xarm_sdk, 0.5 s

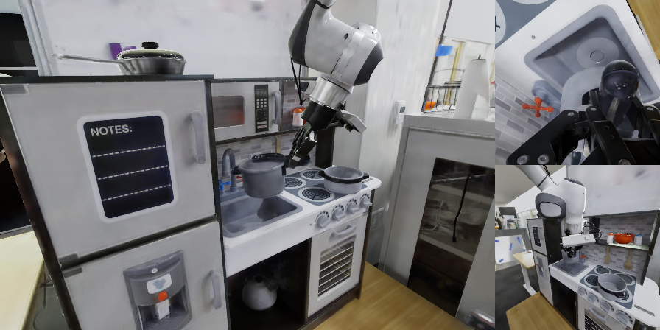R 620 -106 147, 31 34 -89, -80 60 -5, 31. Camera 157 332 342, 80 -51 -30, -55 -84 -4
arm.set_servo_cartesian([620.1, -105.9, 146.8, -176.8, 27.2, -125.8])
arm.set_gripper_position(295)

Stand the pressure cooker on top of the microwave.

arm.set_servo_cartesian([577.7, -90.9, 294.6, -176.8, 29.3, -126.1])
arm.set_gripper_position(0)
